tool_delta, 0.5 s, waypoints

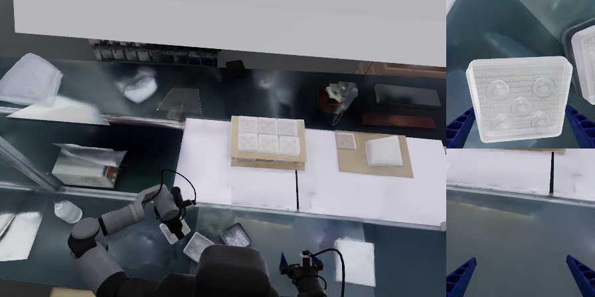R 324 1252 201, -8 55 83, 99 0 10, 103. L -196 1266 307, 5 100 -7, 60 -9 -80, 102. Camera 1352, 1 87 49, 100 -2 0

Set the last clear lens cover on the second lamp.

R500500500500500500500 L634656509500499509494
